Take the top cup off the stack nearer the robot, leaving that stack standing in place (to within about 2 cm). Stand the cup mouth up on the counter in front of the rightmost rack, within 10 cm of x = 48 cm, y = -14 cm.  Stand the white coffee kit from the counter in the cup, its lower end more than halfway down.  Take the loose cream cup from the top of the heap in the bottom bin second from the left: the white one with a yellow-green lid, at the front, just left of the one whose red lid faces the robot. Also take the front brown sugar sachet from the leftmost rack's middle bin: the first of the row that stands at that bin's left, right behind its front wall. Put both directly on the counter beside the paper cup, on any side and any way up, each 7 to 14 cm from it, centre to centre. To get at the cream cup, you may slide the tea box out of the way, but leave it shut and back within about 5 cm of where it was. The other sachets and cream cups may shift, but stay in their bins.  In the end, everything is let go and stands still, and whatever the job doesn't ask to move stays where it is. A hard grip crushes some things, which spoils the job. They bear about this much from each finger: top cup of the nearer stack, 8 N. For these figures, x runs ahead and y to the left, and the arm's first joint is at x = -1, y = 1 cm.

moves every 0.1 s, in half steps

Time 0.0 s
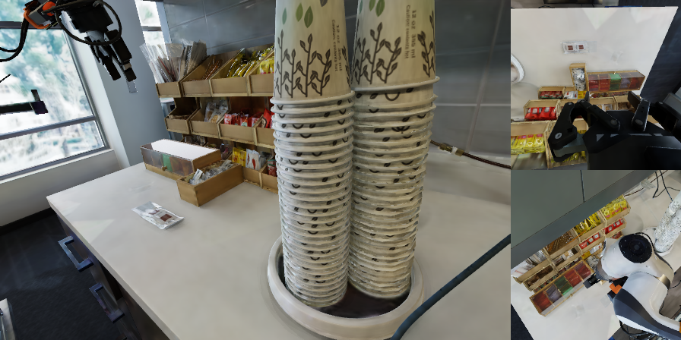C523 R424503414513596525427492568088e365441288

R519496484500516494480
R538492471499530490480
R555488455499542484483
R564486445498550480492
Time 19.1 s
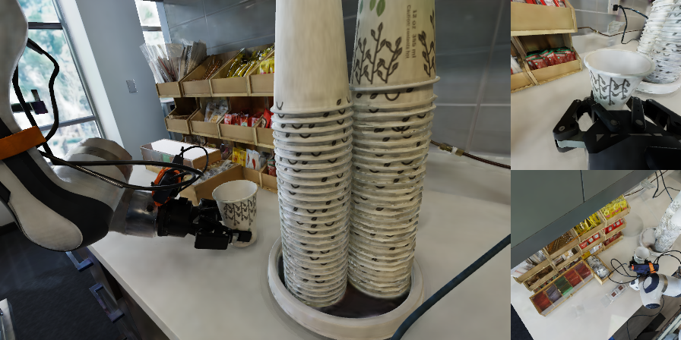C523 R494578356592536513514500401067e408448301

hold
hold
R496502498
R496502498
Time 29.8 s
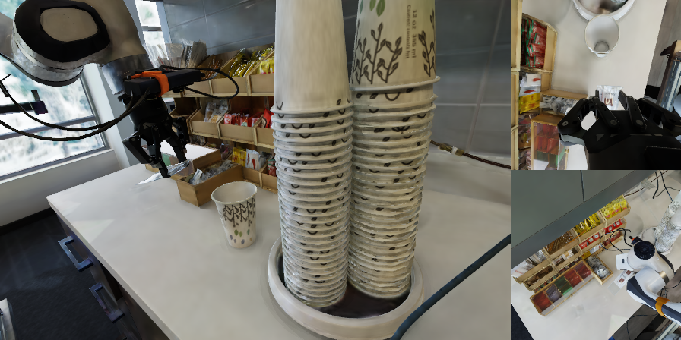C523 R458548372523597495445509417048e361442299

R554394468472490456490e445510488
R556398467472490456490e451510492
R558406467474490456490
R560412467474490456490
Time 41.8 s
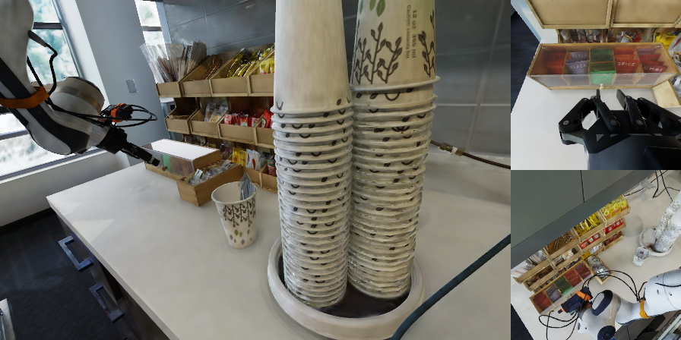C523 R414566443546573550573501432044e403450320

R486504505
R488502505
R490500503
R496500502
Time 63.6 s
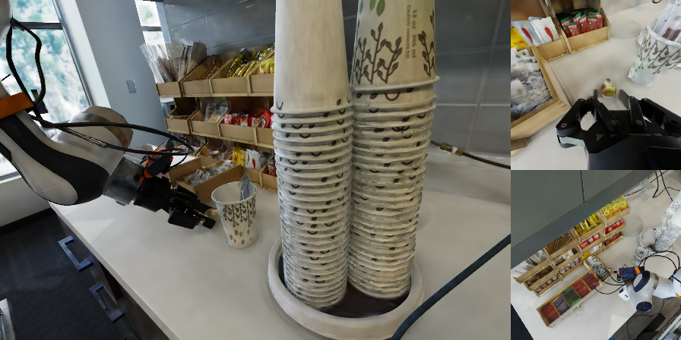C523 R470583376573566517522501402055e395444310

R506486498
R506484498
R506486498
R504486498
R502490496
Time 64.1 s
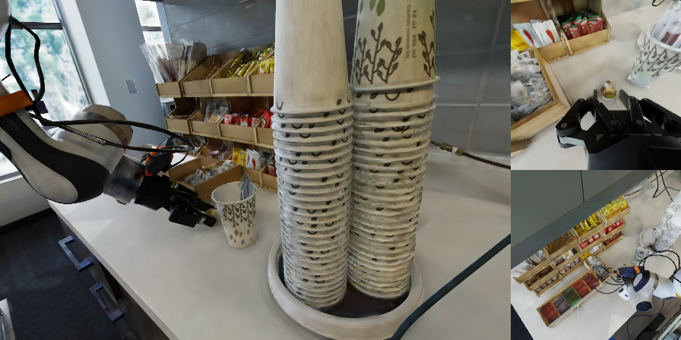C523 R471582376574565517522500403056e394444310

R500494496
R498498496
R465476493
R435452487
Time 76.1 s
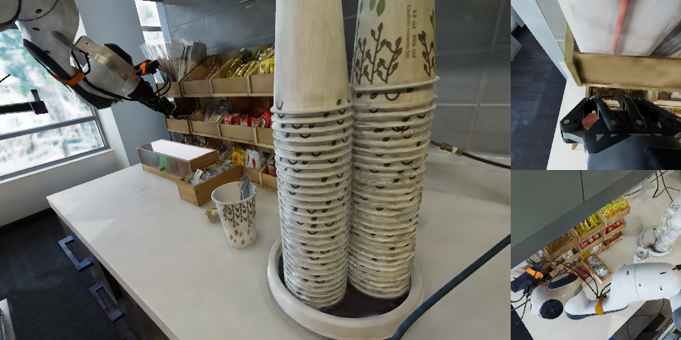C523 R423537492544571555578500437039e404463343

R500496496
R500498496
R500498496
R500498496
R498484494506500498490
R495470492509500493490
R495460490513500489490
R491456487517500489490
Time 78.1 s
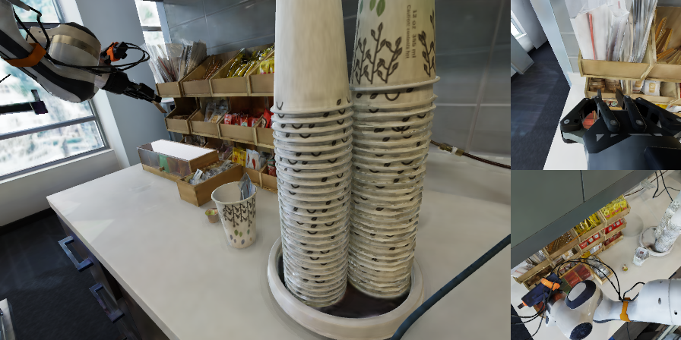C523 R417520477551554567580500439039e389448325

R501514438487502511490
R500512448489500511490
R496512456491500509490
R497512460493498509490
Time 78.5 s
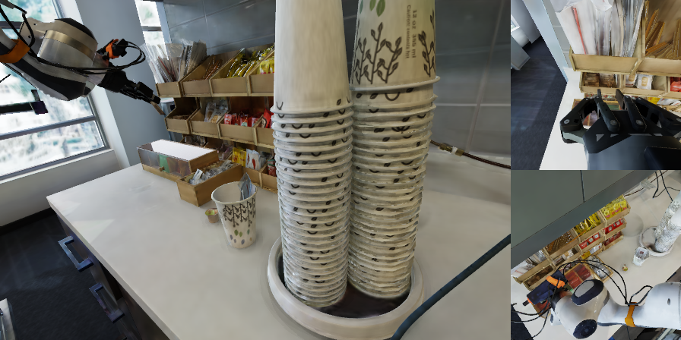C523 R418520470550560563578499438039e386445321

R495512464493498509490
R495512466493498509490
R495510468493498509490
R494510474495498508490
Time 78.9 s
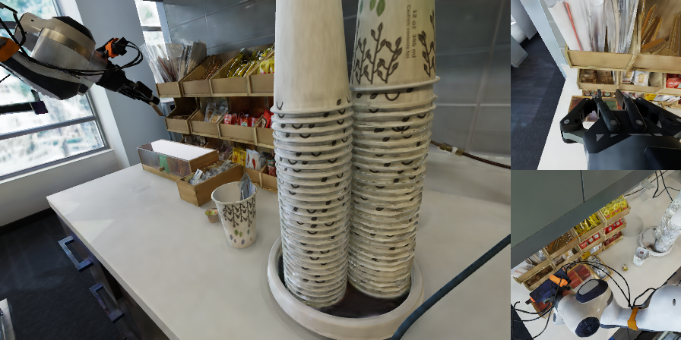C523 R418520467549563560578499437039e384444319

R492510481497498506490
R493510487
R493512489
R493512491498498506490
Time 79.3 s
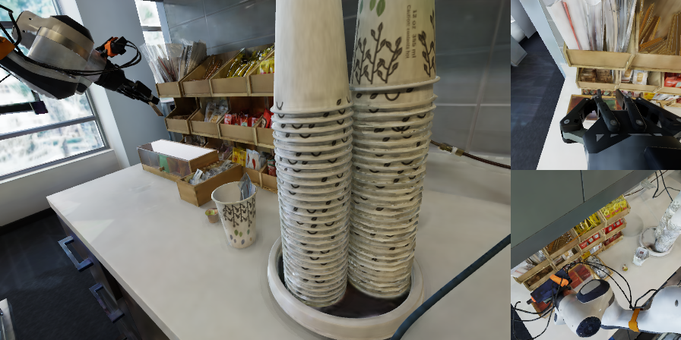C523 R418521466549563560578499437039e383444318

R493510493498498506490
R493508493
R496504496
R496502496
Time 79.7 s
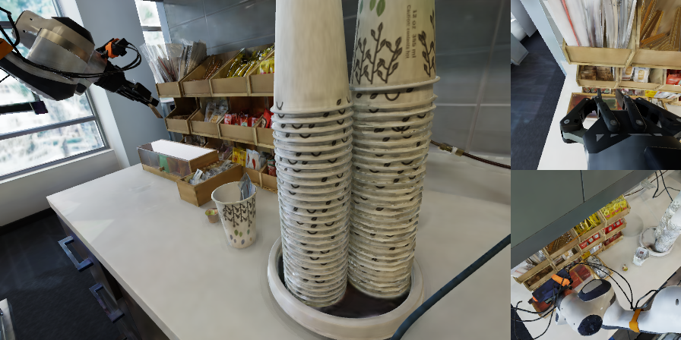C523 R418522465547565560578500438039e383444317

hold
hold
hold
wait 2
R508506473498508502490
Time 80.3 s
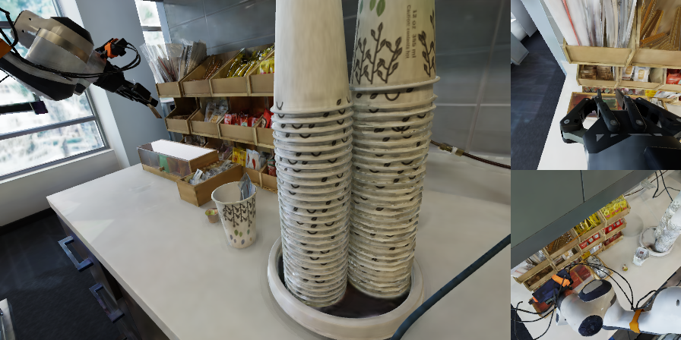C523 R417522464547565560578501438039e382443316

R513510443497516506490
R519514416493522509490
R518508424494520504490
R519506416494522504490
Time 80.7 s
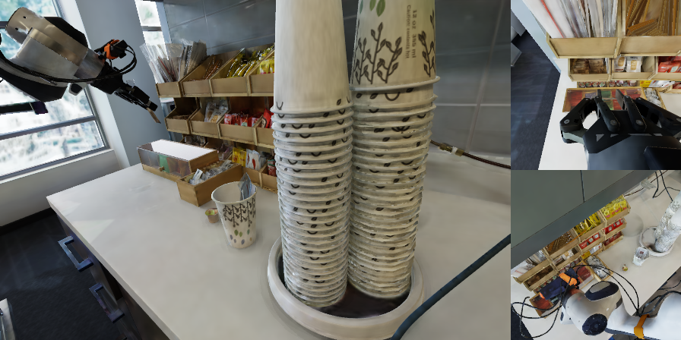C523 R419524456548569554573503432039e377442312

R523506408494524504490
R526510398491528507490
R521506416492522505490
R521506412492524505490
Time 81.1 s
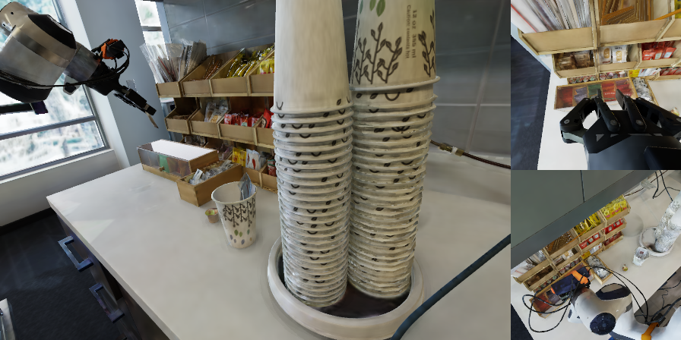C523 R422526444550572547565505424039e370441306

R519510408490524505490
R518514398489528507490
R511510417490522505490
R511508415491522507490
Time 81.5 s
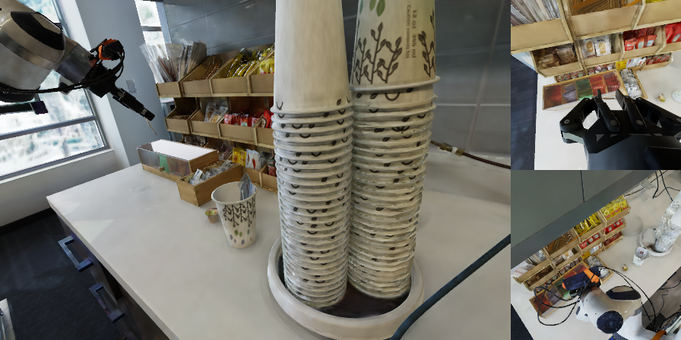C523 R426528432552576539555505417039e364441300

R513510411491522509490
R516514400489524511490
R511512419491520507490
R511514419491518509490
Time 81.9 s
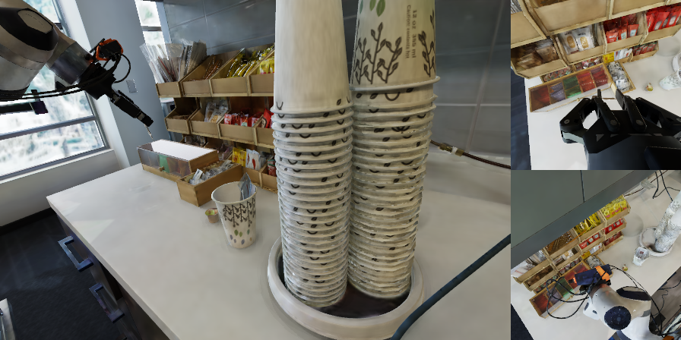C523 R429530421552580531546505411039e360441295

R513518415489520511490
R518522406487522515490
R514516425489516511490
R514518425491516513490
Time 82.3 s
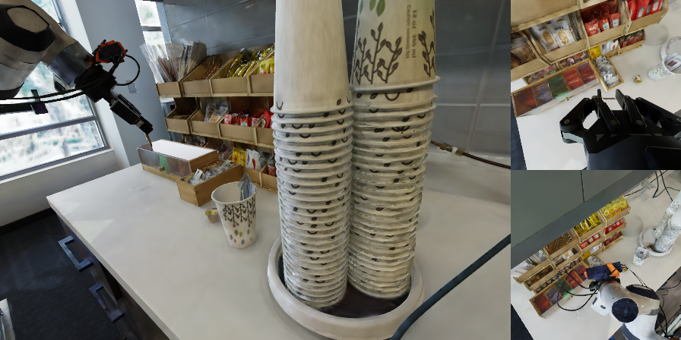C523 R433533409550584523536504407039e358442290

R516522422491516515490
R519528412490518519490
R514522429491512515490
R516524428489512517490
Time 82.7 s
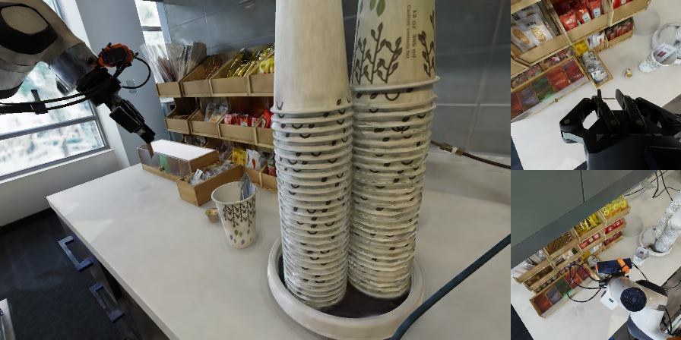C523 R437536398545588517528504404039e357443287

R516526426490512519490
R522532420490514523490
R515526437491510519490
R519528436491508519490
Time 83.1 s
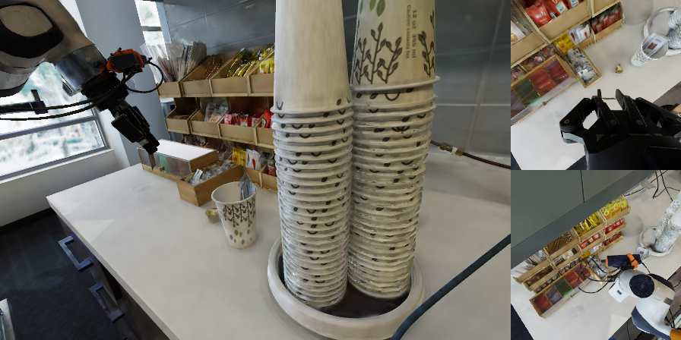C523 R442540388538592512521504402039e358443284

R521534436490508523490
R526538428490510525490
R519532442492506521490
R524534444492506523490
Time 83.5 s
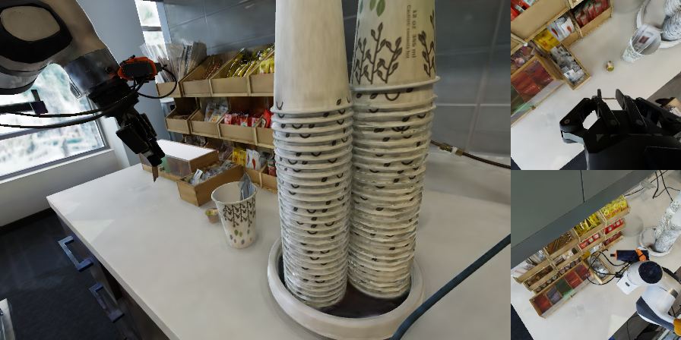C523 R447544379531595509516504401039e360443283

R527540442490506525490
R535546433490508529490
R530540447490506525490
R534542447490506525490
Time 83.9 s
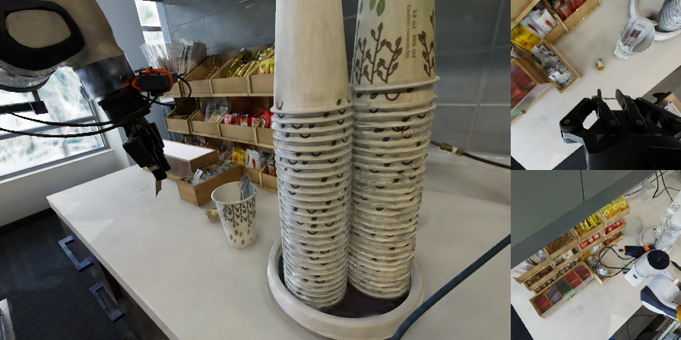C523 R451550369520598506511504401039e363442283

R536544445490506525490
R543548438490508529490
R538538451490506523490
R539550459490504521490
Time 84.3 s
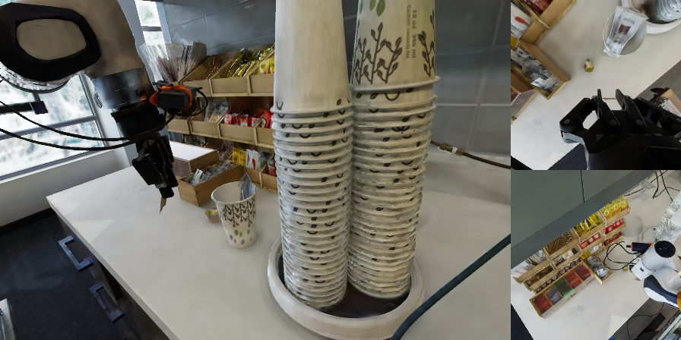C523 R456555361512599505506504400039e367441285

R535562463490502519490
R528560472491502517490
R530572477493500513490
R531584485495498506490
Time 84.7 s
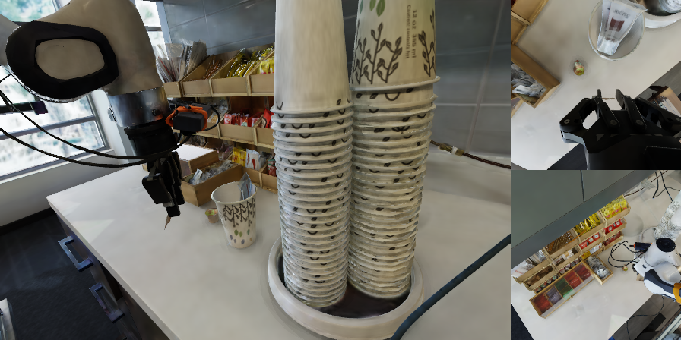C523 R459564355505600502504502400039e374441289

R528568494494498504490
R518558499494498504490
R512542501
R510532503
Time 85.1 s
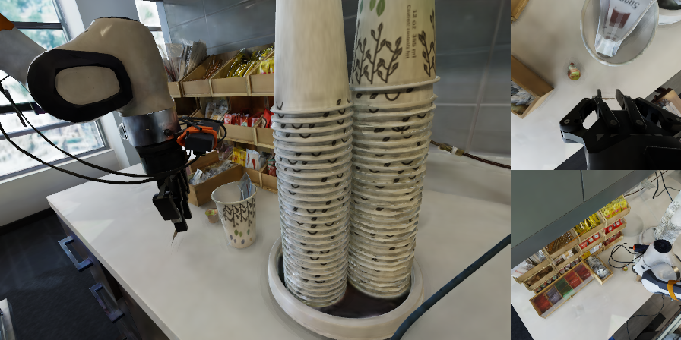C523 R461571354503600501503501400039e379440294

R510528503
R510522503
R508518501
R508514501498496500527
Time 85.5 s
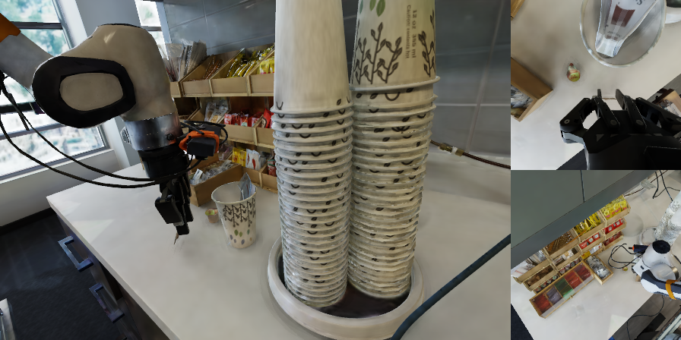C523 R461573354503600501503501400039e380441295

R508512501498496500527
R506512502498498500527
R506512500498498502520
R504512500498498502511
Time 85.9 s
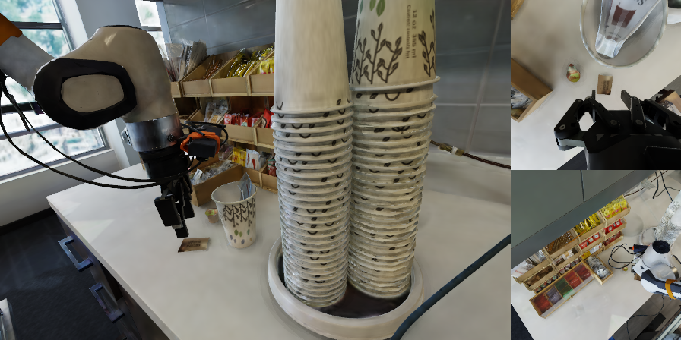C523 R462574354503600501504501400064e381441296

R504508502
R504504504
R502498506
R503496508
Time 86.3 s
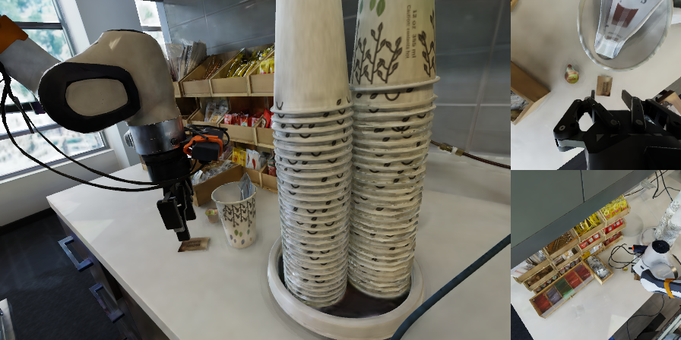C523 R462575354503600501505501400066e382441296

R500496506
hold
hold
R498500496
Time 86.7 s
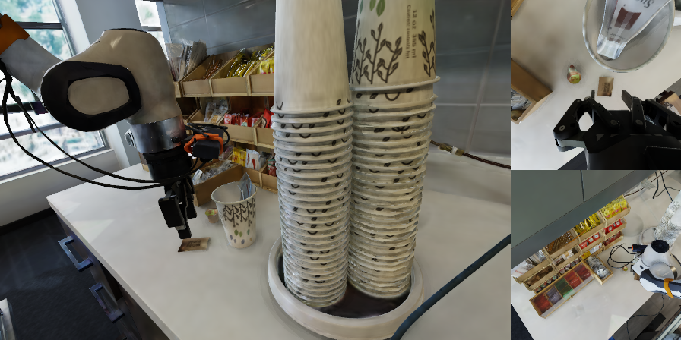C523 R463574355503600501505501400066e383441297

R488454497498500498500
R476408496
R457368493499500482500
R443342491501502468500
R426340484500502454500e319538348
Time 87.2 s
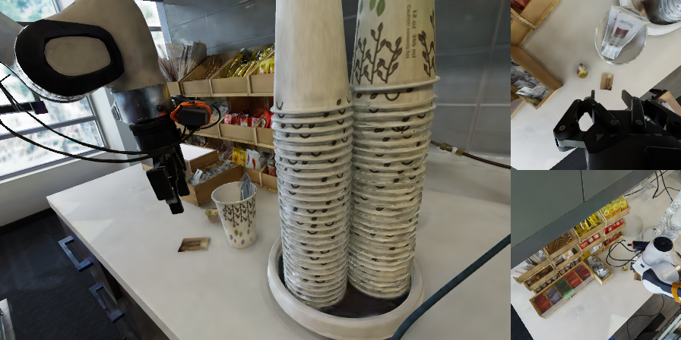C523 R460559358510599502506501400066e372441288

R415348471500504446500e307560343
R431398466499504458500
R451444464500504472500
R475482464499506486500
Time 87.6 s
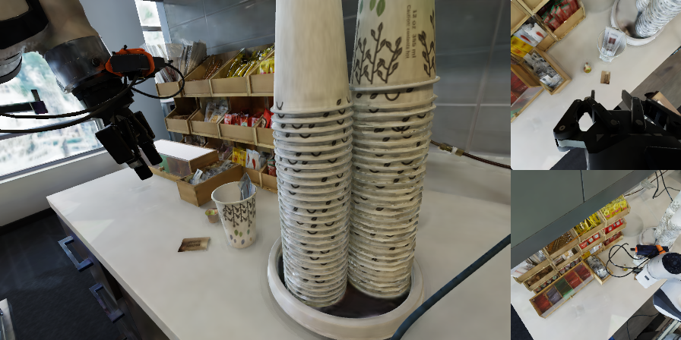C523 R451542357528596504507503400066e354446272

R489502469495506492500
R498506474494506495500
R500504478494506495500
R501502482496504496500
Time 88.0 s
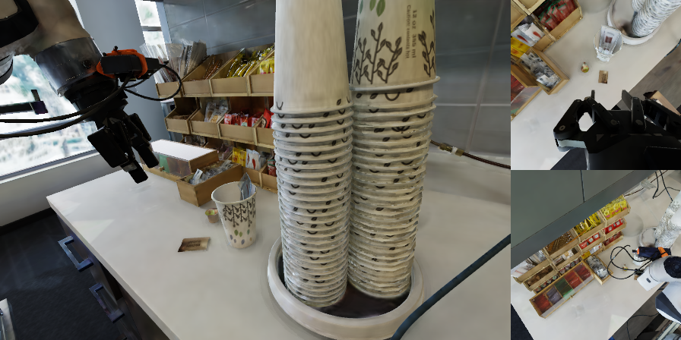C523 R451543356529596503506502400066e352447271

R501498486
R501496490
R502496494
R500498498
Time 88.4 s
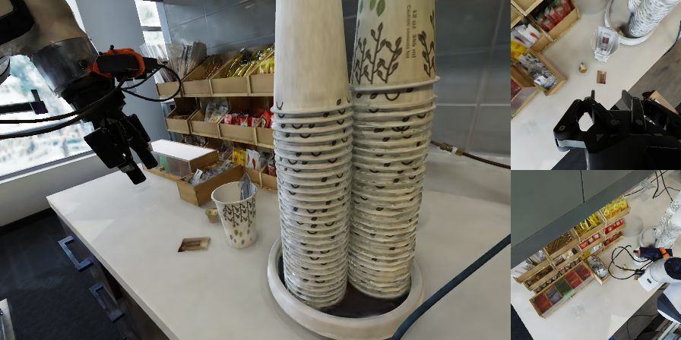C523 R451543354530595502505500400066e350448270

hold
hold
hold
hold
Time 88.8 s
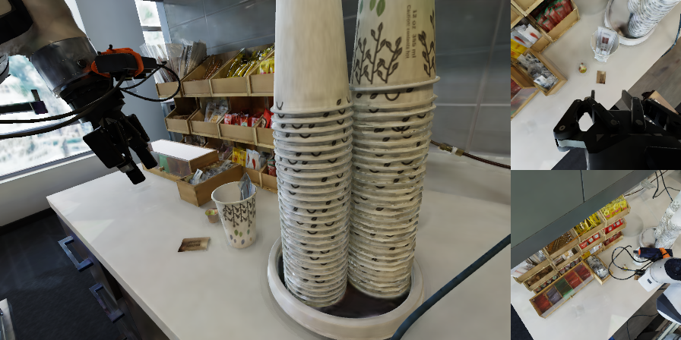C523 R450543354530595502505500400066e350448270

hold
hold
hold
hold
